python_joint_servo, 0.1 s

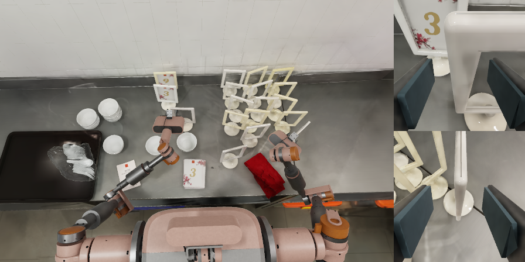R joints 129 -69 -113 -119 -14 126 53, 446 -458 201, 48 -58 -66, -77 -64 0, 41. L joints -110 -91 146 -96 31 71 -57, 635 123 160, 86 -9 -50, -8 -100 4, 46. Camera 46 15 1277, 39 -1 -92, -4 -100 0
right.servo_j([2.259, -1.199, -1.980, -2.077, -0.248, 2.207, 0.920])
right.gripper.move(0.041)
left.servo_j([-1.928, -1.597, 2.556, -1.684, 0.540, 1.245, -0.997])
left.gripper.move(0.046)

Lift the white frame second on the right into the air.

right.servo_j([2.206, -1.175, -1.969, -2.028, -0.228, 2.111, 0.960])
right.gripper.move(0.032)
left.servo_j([-1.928, -1.602, 2.556, -1.680, 0.544, 1.249, -1.000])
